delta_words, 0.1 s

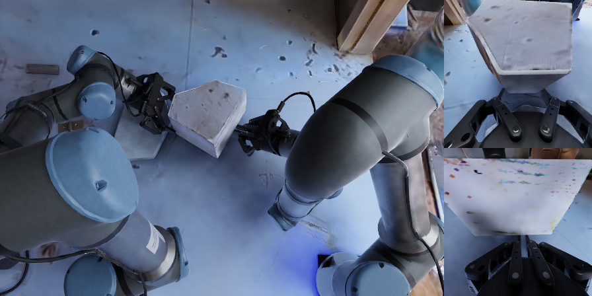R 35 943 338, -72 56 42, 50 0 86, 12. L -140 921 366, 65 74 -18, -24 -2 -97, 83. Camera 973, -1 96 29, 100 1 0

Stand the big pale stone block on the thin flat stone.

R left 6 up 4 away 2 tipaway 1 tipleft 1 open 1 L left 4 up 2 near 1 tipaway 0 close 10
